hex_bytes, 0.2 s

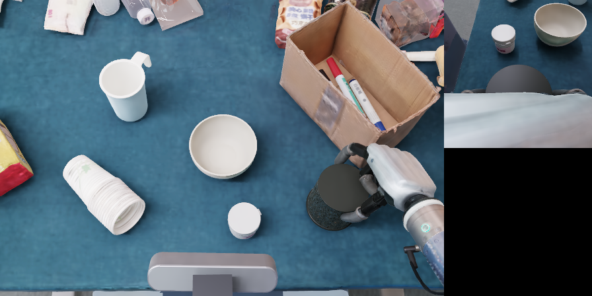R 201 769 282, -71 71 -1, -1 0 100, 82, tips -18 80 132, -30 151 144, -34 76 91, -46 75 79, -60 76 58. L -402 641 306, 49 79 38, 4 -45 89, 103, tips 7 69 136, 16 163 136, 25 79 87, 42 76 78, 55 79 64. Camera 859, 1 91 42, 100 -1 0

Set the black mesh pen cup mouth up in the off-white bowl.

8467F47BB806819801A49800800800800800800800800800800800800800800800800800800800800800000800800800800800800800800800800800800800800800
